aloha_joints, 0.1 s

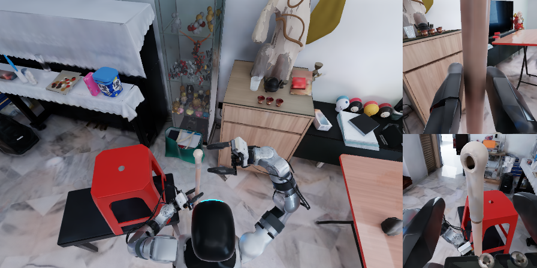R joints -114 -68 39 16 94 54 53, 225 -12 1248, 5 99 -13, 99 -3 12, 69. L joints -16 47 -46 6 -37 -39 -21, 273 31 889, 51 -85 10, -84 -52 -13, 18. Camera -123 20 1797, 64 0 -77, 0 -100 0
[-0.282, 0.828, -0.795, 0.104, -0.644, -0.676, -0.361, 0.26, -1.981, -1.191, 0.684, 0.271, 1.637, 0.940, 0.921, 0.99]

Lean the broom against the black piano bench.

[-0.282, 0.828, -0.795, 0.104, -0.644, -0.676, -0.361, 0.00, -1.998, -1.155, 0.686, 0.267, 1.656, 0.949, 0.871, 0.82]
